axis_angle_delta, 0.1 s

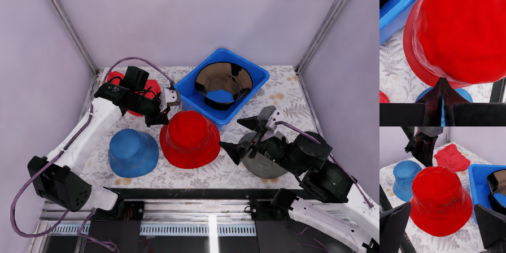R 164 -99 342, 63 78 -5, 78 -63 0, 91. L 272 109 230, 12 -70 -71, -99 -17 -1, 0. Camera -123 12 859, 51 2 -86, 0 -100 -2

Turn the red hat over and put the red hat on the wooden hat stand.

right position: 0.0 0.0 0.0; gripper: 9.2
left position: -0.3 1.0 0.4; rotation: 0.46 0.85 0.25 1.9
